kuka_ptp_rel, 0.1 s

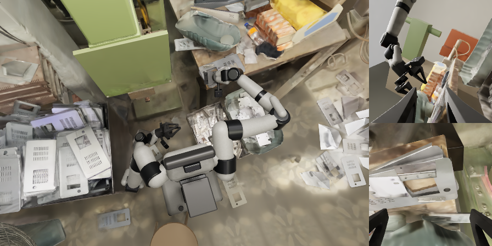R joints -30 80 -24 -123 -55 -43 -54, 458 -283 124, 42 -6 -91, 16 99 1, 88. L joints 20 36 -16 -110 -54 -79 5, 241 -5 71, -2 -95 32, -37 -29 -88, 30. Camera -88 42 1302, 27 -7 -96, -26 -97 0

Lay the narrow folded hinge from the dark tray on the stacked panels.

END
